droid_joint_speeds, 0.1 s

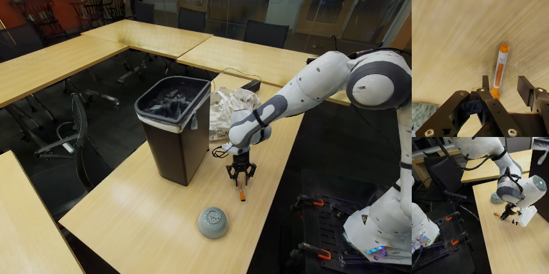R joints -32 34 11 -118 19 130 -150, 480 -112 27, -17 45 -88, -93 -36 -1, 39. Camera 490 424 838, 20 -68 -70, -96 -27 -1

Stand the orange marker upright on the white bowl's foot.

[-0.05, 0.01, 0.04, 0.01, -0.06, 0.01, 0.07, 0.54]
